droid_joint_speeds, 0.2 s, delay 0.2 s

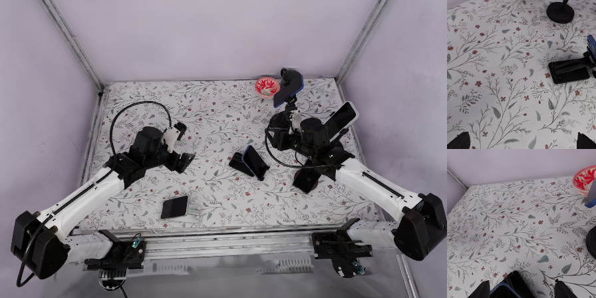R joints 32 78 52 -4 -3 24, 353 -168 211, 72 50 -47, 35 -86 -37, 56. L joints -36 77 57 -21 8 1, 302 151 187, 52 -55 -65, -67 -73 8, 94. Camera -107 32 971, 46 -3 -89, -4 -100 1

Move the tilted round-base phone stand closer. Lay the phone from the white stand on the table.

[-0.03, 0.14, -0.12, 0.49, 0.54, 0.29, 0.50, 0.01, -0.18, -0.02, -0.51, 0.32, 0.68, 0.00]
